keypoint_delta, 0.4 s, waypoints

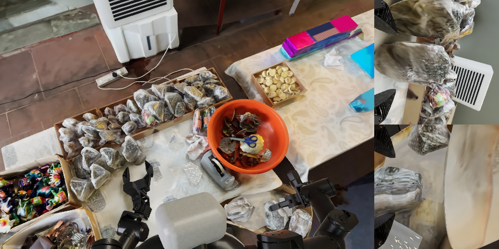R 454 1457 205, -47 87 -15, 83 50 26, 92. L -245 1322 406, -22 26 94, 92 -26 29, 92. Camera 1389, 1 91 42, 100 -1 0

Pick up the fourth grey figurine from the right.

R489409505504509526506498504 L493509535505499501496501498
